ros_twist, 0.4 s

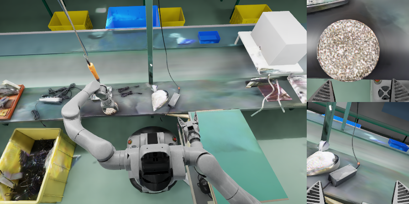R 363 -261 189, 93 -1 -36, 11 -94 31, 119. L 528 346 27, 8 2 -100, 0 -100 -2, 98. Camera -179 12 1275, 53 -2 -85, -5 -100 0

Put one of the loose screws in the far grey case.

right_twist: {linear: {x: 0.000, y: 0.000, z: 0.000}, angular: {x: 0.00, y: 0.00, z: 0.00}}
right_gripper: {position: 0.119}
left_twist: {linear: {x: 0.066, y: 0.065, z: -0.016}, angular: {x: 0.00, y: 0.10, z: -0.55}}
left_gripper: {position: 0.023}
